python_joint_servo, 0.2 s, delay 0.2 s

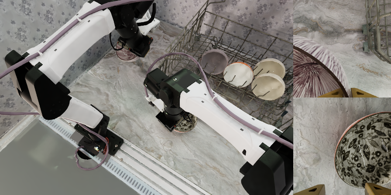R joints 71 121 110 -79 11 -5, 161 73 111, 17 -6 -98, 96 -23 18, 36. L joints -7 72 80 -74 0 -1, 267 280 240, 41 -2 -91, -6 -100 -1, 5. Camera -127 9 706, 45 28 -85, 54 -84 1
right.servo_j([1.245, 2.112, 1.922, -1.371, 0.191, -0.090])
right.gripper.move(0.036)
left.servo_j([-0.117, 1.249, 1.398, -1.288, -0.007, -0.014])
left.gripper.move(0.005)

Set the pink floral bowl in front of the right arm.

right.servo_j([1.248, 2.084, 1.691, -1.149, 0.227, -0.065])
right.gripper.move(0.037)
left.servo_j([-0.117, 1.249, 1.398, -1.288, -0.007, -0.012])
left.gripper.move(0.000)
